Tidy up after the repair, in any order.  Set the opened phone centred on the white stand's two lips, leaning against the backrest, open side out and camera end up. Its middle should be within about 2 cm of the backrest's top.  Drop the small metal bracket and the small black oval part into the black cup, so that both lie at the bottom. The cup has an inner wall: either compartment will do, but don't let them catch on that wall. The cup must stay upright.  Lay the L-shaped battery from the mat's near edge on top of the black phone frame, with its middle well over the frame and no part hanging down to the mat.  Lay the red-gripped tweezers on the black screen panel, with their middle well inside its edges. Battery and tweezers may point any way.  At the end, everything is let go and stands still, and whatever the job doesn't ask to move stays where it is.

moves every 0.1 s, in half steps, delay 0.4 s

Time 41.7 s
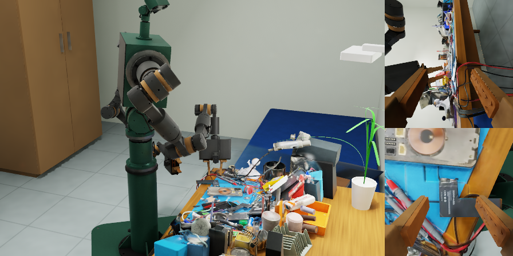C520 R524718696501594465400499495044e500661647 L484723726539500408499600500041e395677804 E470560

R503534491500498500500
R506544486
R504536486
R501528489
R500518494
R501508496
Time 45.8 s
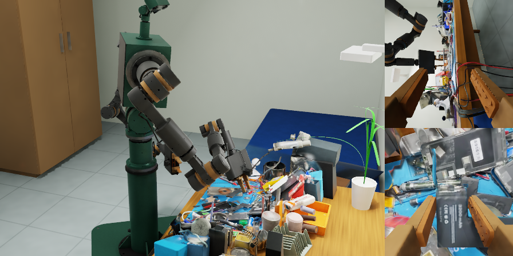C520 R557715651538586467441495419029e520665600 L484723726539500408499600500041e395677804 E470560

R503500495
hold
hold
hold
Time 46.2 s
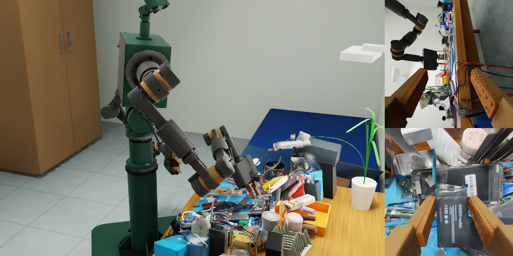C520 R563715642544585469453493412029e522662587 L484723726539500408499600500041e395677804 E470560

R510504497
R518508497
R529516493
R539524490500498500490
R531522491
R519520494
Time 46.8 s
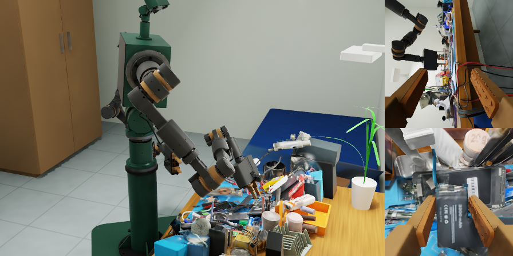C520 R565716642544585470453493412029e523661586 L484723726539500408499600500041e395677804 E470560

R508514498
R502508499
R502504499500500500514
R500502500500500500511
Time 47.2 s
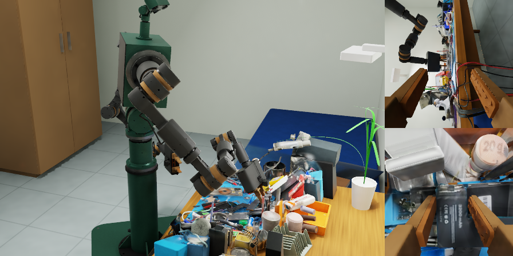C520 R571720640545585471454494412029e524660585 L484723726539500408499600500041e395677804 E470560

R500500500500500500505
hold
hold
hold
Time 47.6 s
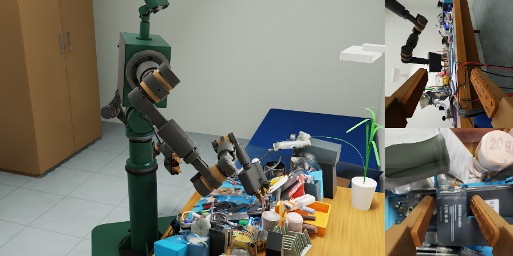C520 R572722640544585471454494412037e524660585 L484723726539500408499600500041e395677804 E470560

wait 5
R495492504 L503502489
R489482505 L504502480500496500500
R479474519503502503468 L509504460498490501500
R471468530507504508468 L512508442498486501500
R466480546516508518478 L515508433500486500500
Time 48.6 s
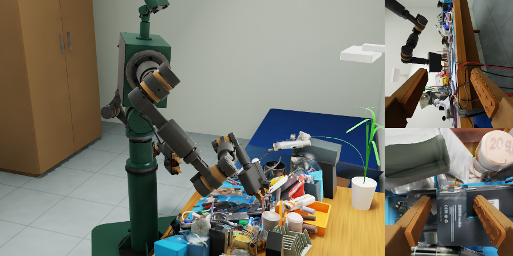C520 R572722640544585470454493412040e524660585 L484723725539500408499600500041e395677803 E470560

R459494558523512527489 L516508428500484500500
R458502563526516530500 L517506426498482501500
R461506564528518531500 L517506426498484501500
R469514555526516530500e482516524 L515506433498486501500
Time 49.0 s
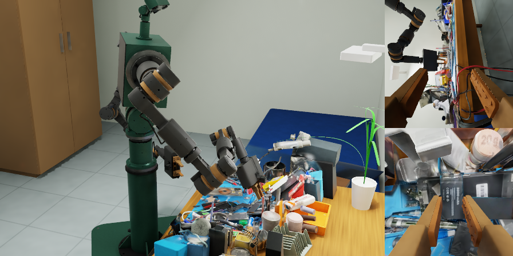C520 R567717644539588472452494412014e524660588 L487725716546500411500600500041e394677794 E470560

R478518544523516529500e482516518 L514508437498486501500
R486516531520512523500 L511506453500488500500
R496512516512506513500 L506502471500492500500
R498506507504504507500 L502500487
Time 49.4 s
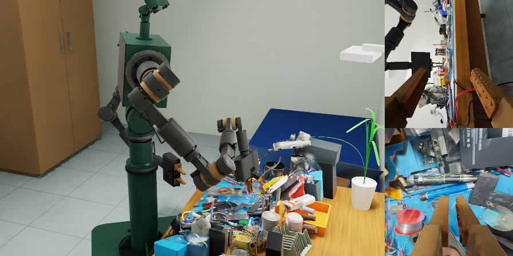C520 R558717658515598488443498418006e523662594 L490727700556500417500600500041e394675778 E470560

hold
hold
hold
hold
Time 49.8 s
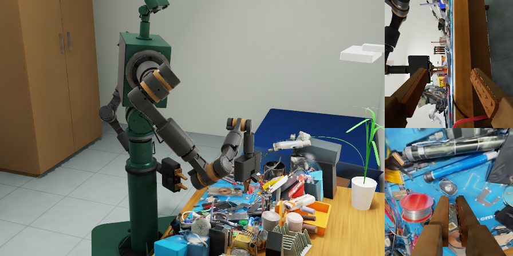C520 R556721663500600499437499422006e521664596 L492728692562500421500600500041e396673767 E470560

R500506500 L505500494
R500512500 L509500489
R500520500 L516500478
R500528500 L524500470
R499526498 L528498469
R499522498 L528498469
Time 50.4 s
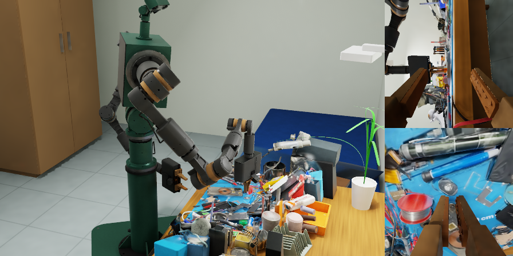C520 R555721664499600499436499423006e521664596 L492728691562500422500600500041e396673766 E470560

R500514500 L520498477
R498508501 L514498485
R495504504 L506498492
R491500505 L503498497
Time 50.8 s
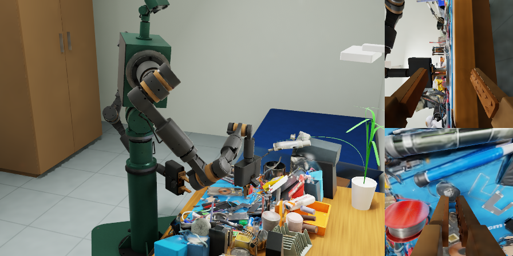C520 R555727664499600499436499423006e520665596 L497728685562500422499600500041e401674763 E470560

R477500507500502500500
R464500511500504500500
R452500513500506500500
R445500510500508500500
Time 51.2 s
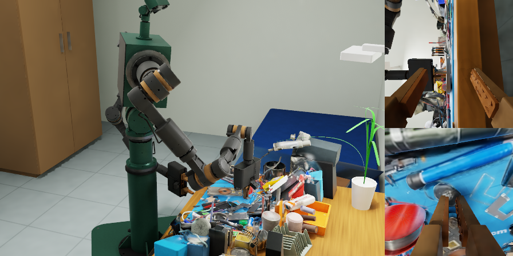C520 R555728664499600499437499423006e519666596 L499728682562500422500600500041e404674761 E470560

R445502510500508500500
R447502510502508499500e458522506
R450500509502506501500e460520506
R454500508501504502500
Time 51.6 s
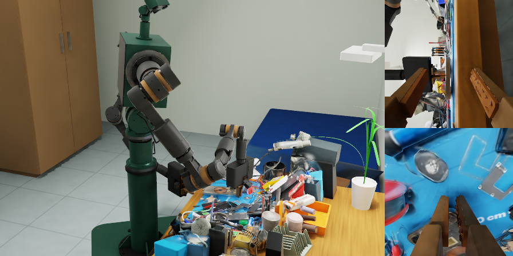C520 R547728666499600499434499425006e515668597 L500728682562500422500600500041e404674761 E470560

R472500504
R485500505
R492500502
hold
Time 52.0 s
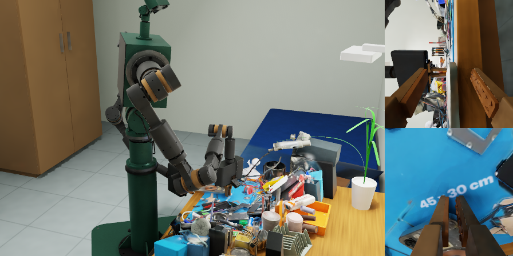C520 R536728668499600500430499429006e508672597 L500728682562500422500600500041e404674761 E470560

hold
hold
R503494497 L502500506
R505488496500504500500 L504500513
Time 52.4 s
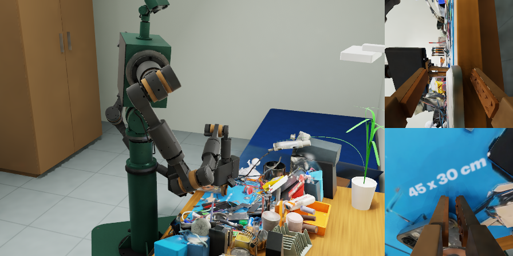C520 R533728668499600500430499429006e506673598 L500728682562500422500600500041e404674761 E470560

R511484495500522500521 L505500515
R517480495500536500521 L507502515
R524486497500554500512 L504500507500500500460
R528494496500572500500 L501500502500500500460
R526496496500574500500 L498500501500500500469
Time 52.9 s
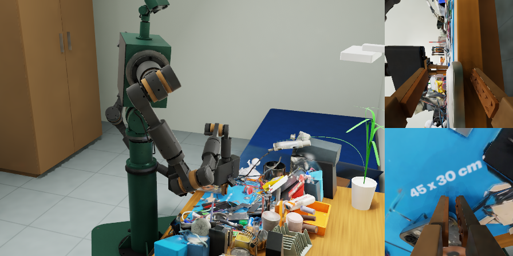C520 R533727668499600499427499432010e505673598 L500728683562500422500600500041e404674762 E470560

R526496496500574500500e469512536 L500500500500500500480
R527496498502574501500e468510541 L500500500500500500492
R525496499502576501500 L500500500500500500493
R529494498500576500500 L500500500500500500493
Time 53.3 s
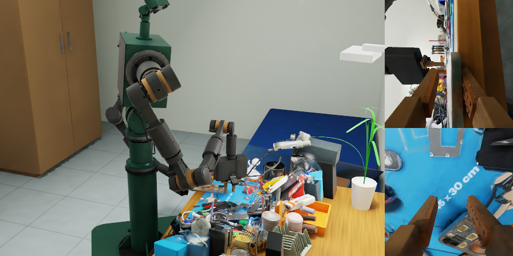C520 R539724667500600499404500472027e503674602 L501728684562500422500600500014e404674763 E470560

R527496498500574500500 L500500500500500500493
R527496498501574502500
R527496498501574502500
R527494498502574499500e483498549
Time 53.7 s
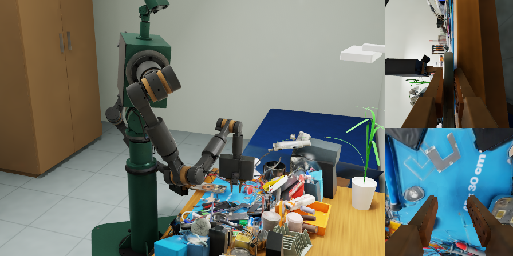C520 R545723665500600500405500530027e498676610 L501728685562500422500600500008e404674763 E470560

R526496496500572500500e483496549
R517498501501552502500
R511496503502532499500
R506498500500516500500
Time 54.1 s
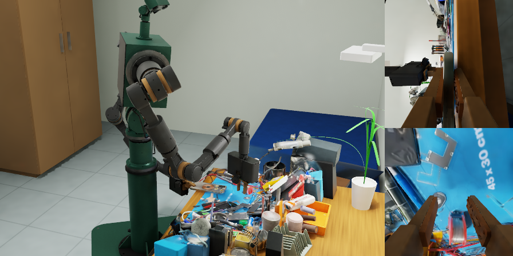C520 R552722664500600500438500578027e496676618 L501728685562500422500600500008e404674763 E470560

hold
hold
hold
hold
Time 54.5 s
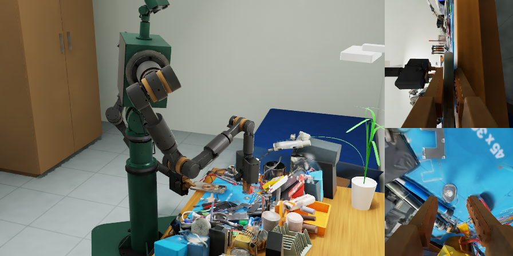C520 R555721664500600500469500595027e494675624 L501728685562500422500600500008e404674763 E470560

R500512500
R501524498
R501534496
R501538496500502500500
R501526496
R500512500
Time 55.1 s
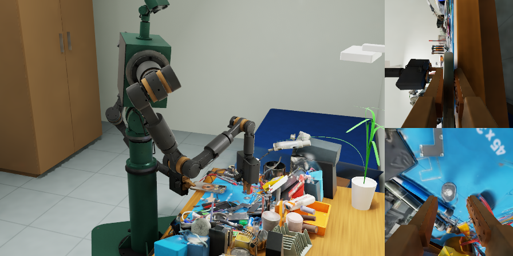C520 R556723664500600500469500595027e494675624 L501728685562500422500600500008e404674763 E470560

R500510500
R502512499
R499504498500500500483
R500500500500500500483
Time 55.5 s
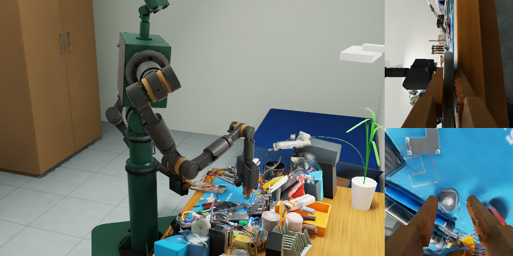C520 R556728664500600501471499596027e493675623 L501728685562500422500600500008e404674763 E470560

R501500498500500500490
R499500498500500500490
R500500500500500500490
R500492500
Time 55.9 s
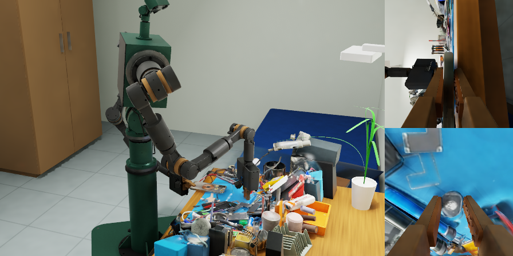C520 R556729664500600500471500596019e492676623 L501728685562500422500600500008e404674763 E470560

R498486501
R496468501
R494450502
R495456504
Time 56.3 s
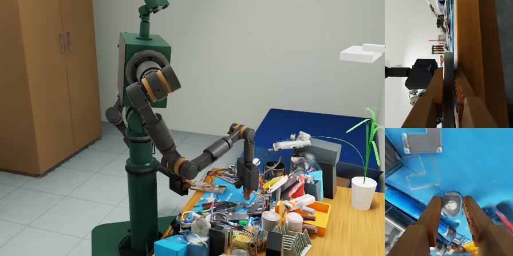C520 R556729663500600500471500596019e493676623 L501728685562500422500600500008e404674763 E470560

R497468505
R499484502
R501496502
hold
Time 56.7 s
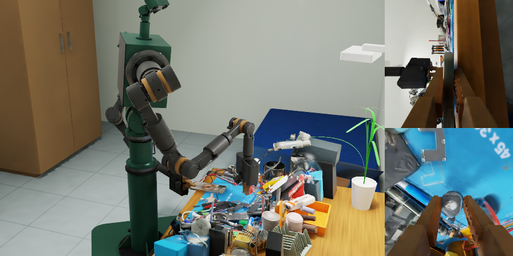C520 R555722663499600500471500596019e493675624 L501728685562500422500600500008e404674763 E470560

hold
R498494507500492500490
R496488514500484500490
R495474525500472500490
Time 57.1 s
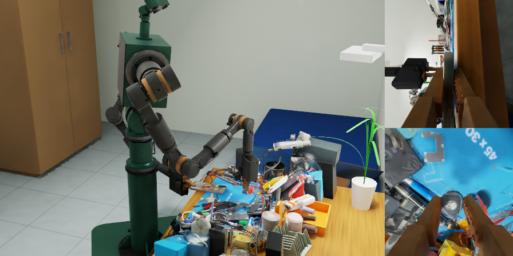C520 R555719664499600500471500596019e494675625 L501728685562500422500600500008e404674763 E470560

R494466535500462500490
R496458543500454500490
R495454547500448500490
R503456560499454498490
R509460570499462496490
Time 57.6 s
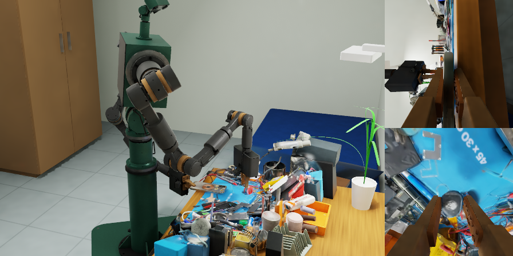C520 R554715667499600500456500590019e496673626 L501728685562500422500600500008e404674763 E470560

R522468587499472496490e530458564
R535474602498482494490e531446576
R542482604496488495490
R551484599496490493490
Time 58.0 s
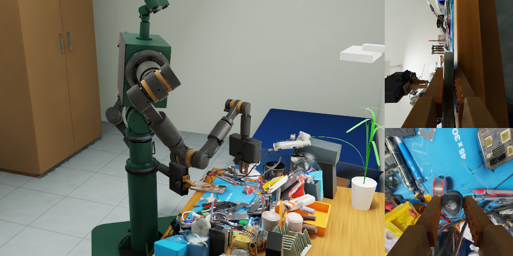C520 R553706679500600499428501569019e503668632 L501728685562500422500600500008e404674763 E470560

R566490568495492491490
R579498539497496490490
R585504512498498492490
R582506496496500493490
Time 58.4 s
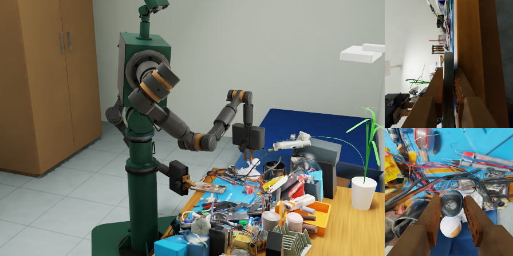C520 R562701700504600498419505558019e511657646 L501728685562500422500600500008e404674763 E470560

R561504494496500495490
R536502495
R516502497
R504500499
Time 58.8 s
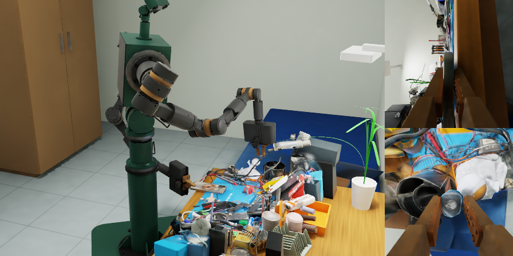C520 R578701708511599496418511556019e520645653 L501728685562500422500600500008e404674763 E470560

hold
hold
R502508499
R504518501
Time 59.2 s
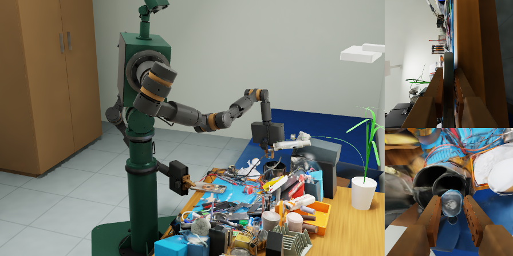C520 R586702707512599495418513556019e524640654 L501728685562500422500600500008e404674763 E470560

R505526503
R505532503
R502524501
R500514500
R500506500499500498514
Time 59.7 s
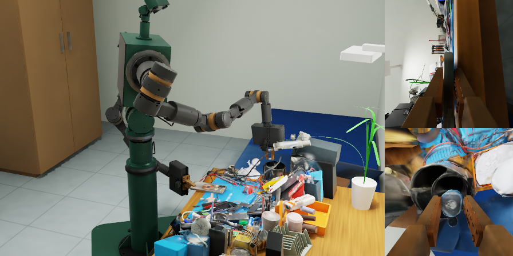C520 R586704707512599495418513556019e524639654 L501728685562500422500600500008e404674763 E470560

R500502500499500498514
R498502501500500500508
hold
hold
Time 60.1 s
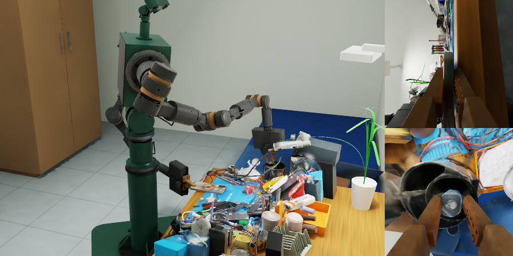C520 R587708707512599495418513556022e524639655 L501728685562500422500600500008e404674763 E470560

hold
hold
hold
hold
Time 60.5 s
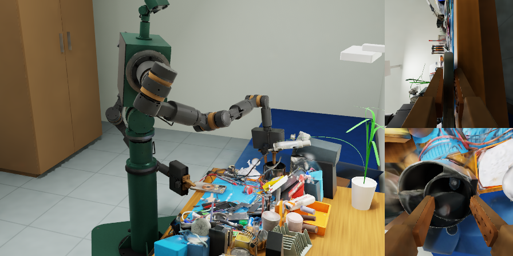C520 R587709708513599495418513555033e523639655 L501728685562500422500600500008e404674763 E470560

hold
R494490502
R489478503
R460468506501500504500
R433462508502500506500
R415472496504496507506
R402484481505490509506
R415498446505480509500
R430512413502472508500
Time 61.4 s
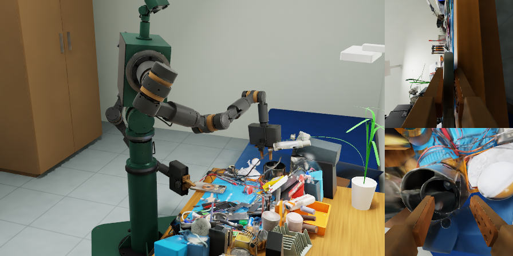C520 R580703708511599495418512556033e521643654 L501728685562500422500600500008e404674763 E470560

R443520388502466506500e449578421
R449524373502462506500e450572411
R453530376500462506500
R459534383500460506500
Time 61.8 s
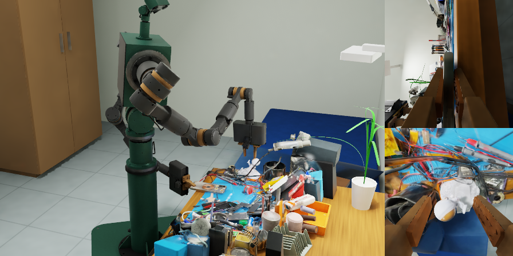C520 R561700701505600498411505546039e512656646 L501728685563500422500600500008e404674763 E470560

R468548401501454504500
R476556420501452502500
R481560430498454501500
R485558444498454499500
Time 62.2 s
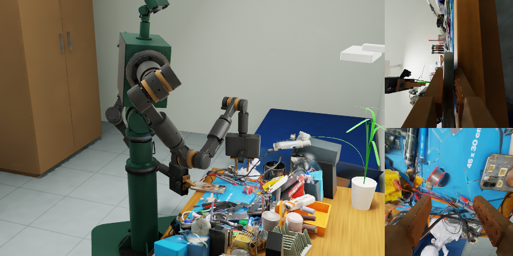C520 R551705675501600500402501518039e503670627 L501728685563500422500600500008e404674763 E470560

R490542461498468501500e479508456
R494528475498482501500e482506476
R495514491500490500500
R499504496
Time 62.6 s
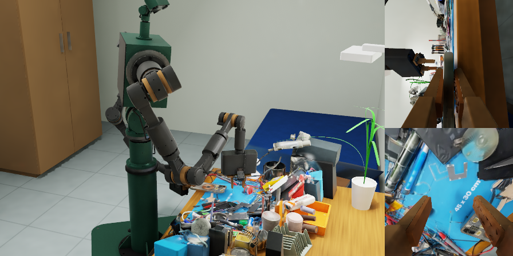C520 R546716659500600500402500481039e498676608 L501728685563500422500600500008e404674763 E470560

hold
hold
hold
R499512502
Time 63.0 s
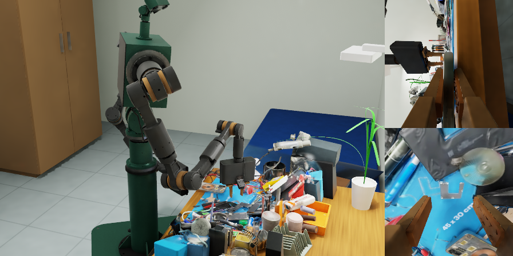C520 R544722655500600500405500468039e495677602 L501728685563500422500600500008e404674763 E470560

R499522504
R499530502
R499536502
R498526501
R498514499
R499508498
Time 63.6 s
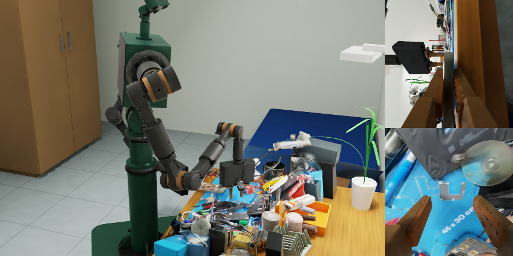C520 R544725655499600500405500468039e494677601 L501728685563500422500600500008e404674763 E470560

R500504500
R500502500500502500481
R500502500500502500481
R499500498500500500490
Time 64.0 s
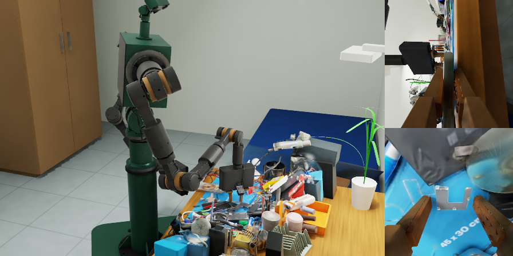C520 R544729656499600500405499468039e493678601 L501728685563500422500600500008e404674763 E470560

R499500498500500500492
R500502500500500500492
R500502500500500500492
R498492499
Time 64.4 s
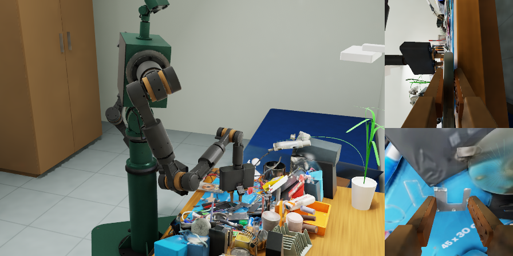C520 R544729656500600500405500468029e493678601 L501728685562500422500600500008e404674763 E470560

R498484499
R496466501
R495450504
R497456505
R497468503
R497482503
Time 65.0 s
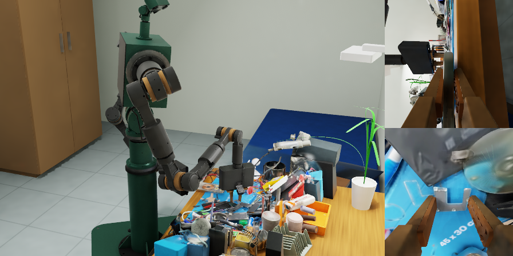C520 R544727655500600499405500468029e493678601 L501728685562500422500600500008e404674763 E470560

R501496502
hold
hold
hold
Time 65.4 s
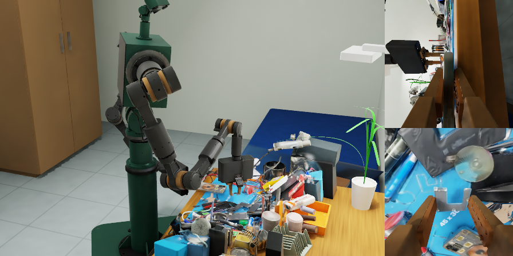C520 R543720655500600499405500468029e495677602 L501728685562500422500600500008e404674763 E470560

R502496506500508500490
R503492511500516500490
R508484527501530502490
R513476536500542500490
R515472543500548500490
R517470549502552501490
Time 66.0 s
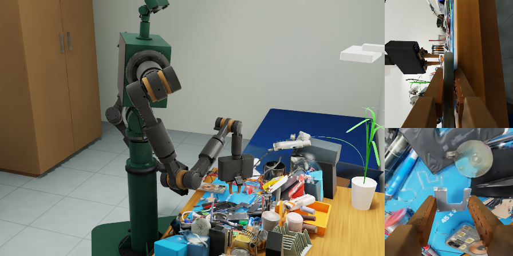C520 R543719656500600500404500472029e495677605 L501728685562500422500600500008e404674763 E470560

R519468551502552499490
R517470549500552500490
R517470551500552500490
R517470551502552499490e500476575
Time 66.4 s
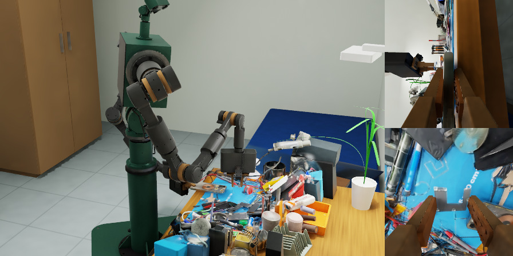C520 R546714664499600499400499505029e496676616 L501728685562500422500600500008e404674763 E470560

R523472564501540498490e506468575
R527472582499526498490
R534476600499510496490
R543478616498498494490
